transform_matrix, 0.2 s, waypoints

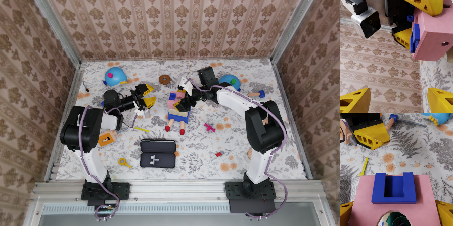R 374 -6 147, 13 82 -55, 97 -22 -11, 70. L 386 104 178, 40 -92 1, -19 -9 -98, 56. Camera -154 6 958, 49 2 -87, 0 -100 -3
right matrix: 0.209 0.969 0.129 0.374 0.520 -0.222 0.825 -0.006 0.828 -0.105 -0.550 0.147; gripper: 0.070
left matrix: -0.897 -0.191 0.399 0.386 -0.388 -0.093 -0.917 0.104 0.212 -0.977 0.009 0.178; gripper: 0.056

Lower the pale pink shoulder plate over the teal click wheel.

right matrix: 0.129 0.968 0.216 0.376 0.476 -0.252 0.843 -0.006 0.870 -0.006 -0.493 0.139; gripper: 0.029
left matrix: -0.813 -0.437 0.385 0.367 -0.362 -0.138 -0.922 0.112 0.456 -0.889 -0.046 0.175; gripper: 0.057
